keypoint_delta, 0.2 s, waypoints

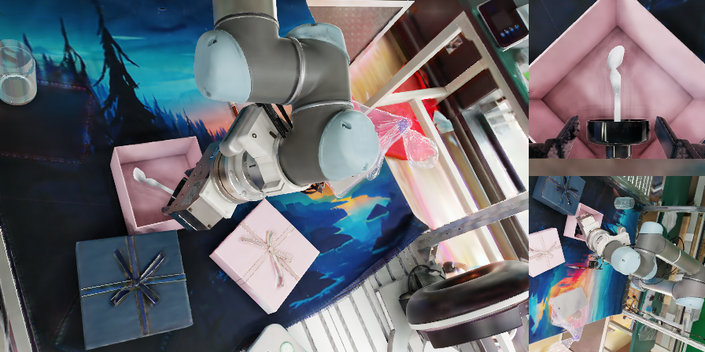R 140 707 303, -35 93 15, 41 0 91, 75. Camera 761, 35 83 43, 92 -39 0

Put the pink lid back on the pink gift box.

R500470500502499503500501494
